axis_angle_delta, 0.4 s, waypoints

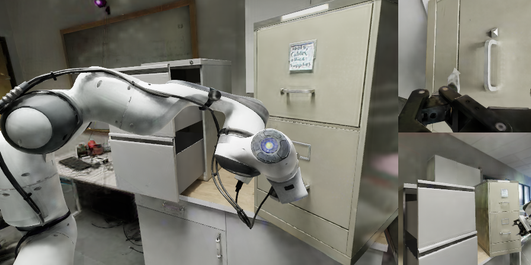R 526 -412 264, 81 7 -58, 58 -23 78, 86. Camera -171 -562 602, 80 54 -24, 55 -83 -6

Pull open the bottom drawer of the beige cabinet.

position: 6.2 -0.2 -3.9; rotation: -0.71 0.10 -0.70 1.6; gripper: 2.9
